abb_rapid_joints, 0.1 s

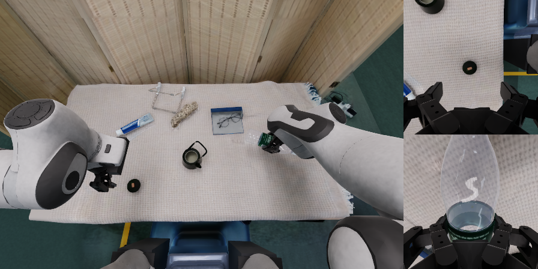R joints -11 12 1 -135 33 146 28, 514 -301 101, 10 30 -95, -94 35 1, 59. L joints -1 -40 1 -154 1 112 46, 323 255 289, -5 1 -100, -100 2 5, 85. Camera 196 -23 861, 41 2 -91, 3 -100 -1
T_ROB_R: MoveAbsJ [-10.8,11.6,0.6,-135.3,32.5,145.6,28.4], vmax, fine, tool0;
T_ROB_R: g_MoveTo 59.1;
T_ROB_L: MoveAbsJ [-0.7,-39.6,0.8,-153.8,1.1,111.7,45.8], vmax, fine, tool0;
T_ROB_L: g_MoveTo 84.9;

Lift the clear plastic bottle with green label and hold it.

T_ROB_R: MoveAbsJ [-9.8,11.3,-0.2,-133.3,27.4,140.9,40.1], vmax, fine, tool0;
T_ROB_R: g_MoveTo 19.5;
